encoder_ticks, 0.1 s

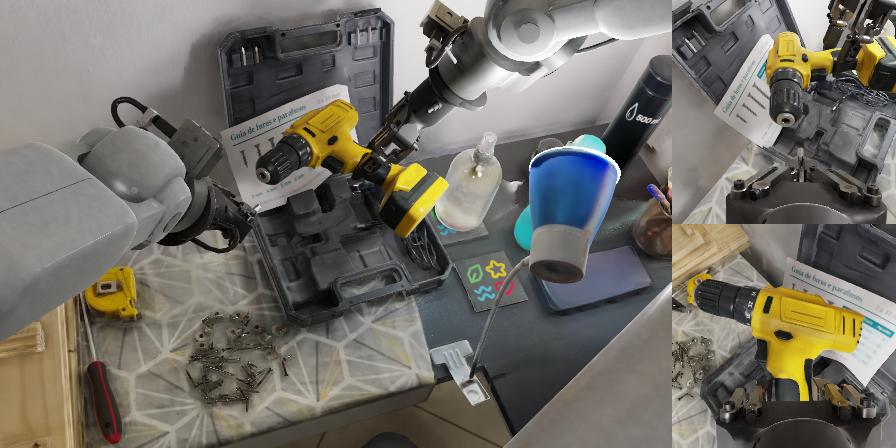R joints 53 23 -114 107 103 -31 2, 472 -241 161, 31 35 -89, 50 -85 -16, 43. L joints -38 -65 99 -93 -78 15 10, 488 -68 179, 17 -61 -77, -98 -18 -8, 6. Camera 84 256 901, 37 -45 -81, -65 -75 11
2654,2307,749,3266,3217,1699,2066,43,1619,1312,3180,988,1156,2219,2165,6

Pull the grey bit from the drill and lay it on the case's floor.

2731,2270,694,3288,3166,1715,2026,0,1661,1354,3187,945,1172,2157,2133,0
